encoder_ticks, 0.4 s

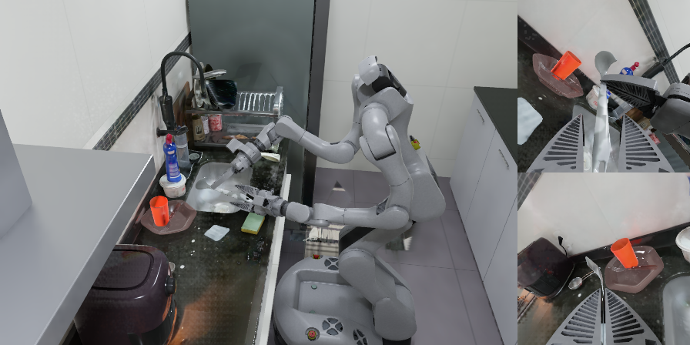R joints -48 23 1 -116 -20 -70 40, 595 41 184, 65 60 -47, 35 -79 -51, 3. L joints 81 2 8 -112 -42 12 -13, 505 37 144, 90 -42 -14, -19 -64 74, 65. Camera 173 1565 1327, 13 -82 -56, -99 -15 0
1502,2307,2056,724,1821,1252,2500,3,2970,2070,2138,776,1572,2181,1898,65

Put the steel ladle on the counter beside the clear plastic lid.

1500,2276,2048,719,1899,1242,2444,0,2942,2061,2144,800,1576,2182,1903,25
